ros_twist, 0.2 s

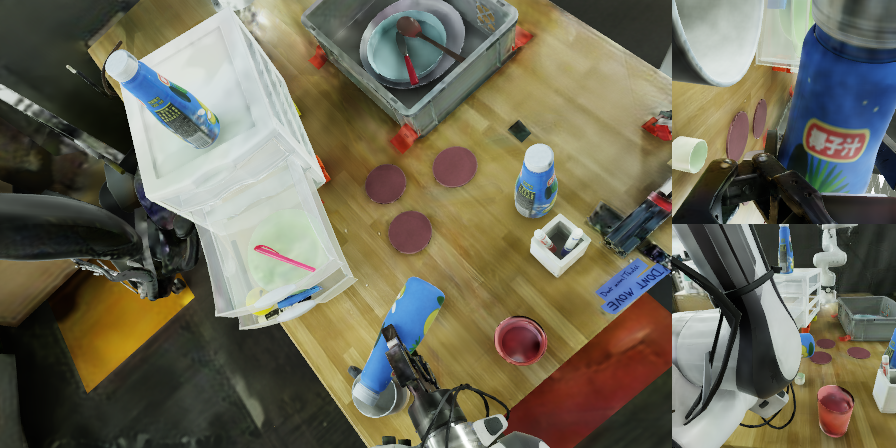R 514 -13 150, 80 56 -22, 15 16 97, 67. Camera 467 -203 979, 26 35 -90, 11 -94 -33

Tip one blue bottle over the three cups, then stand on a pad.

twist: {linear: {x: -0.006, y: -0.013, z: 0.015}, angular: {x: 0.55, y: 1.07, z: -0.08}}
gripper: {position: 0.027}
